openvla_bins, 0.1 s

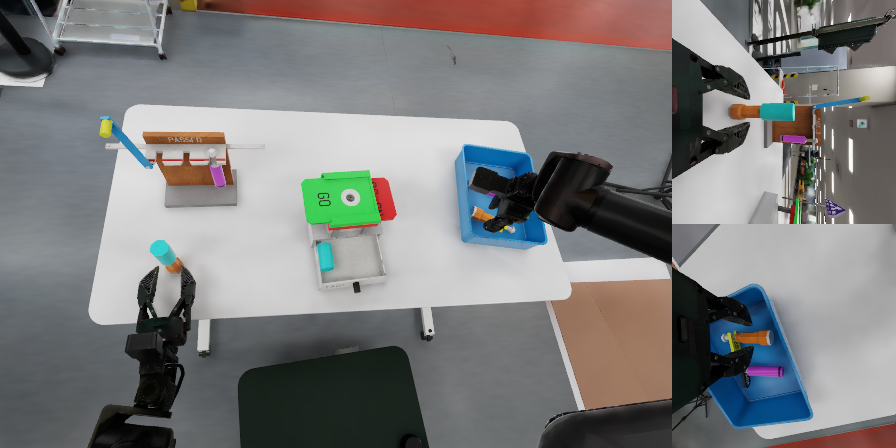R 413 -21 963, -3 19 98, 37 -91 18, 42. L -364 98 785, -14 -85 50, 98 -5 19, 47. Camera 850, 16 -39 -91

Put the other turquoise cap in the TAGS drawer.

129 126 124 128 128 128 118 128 126 129 128 128 128 130
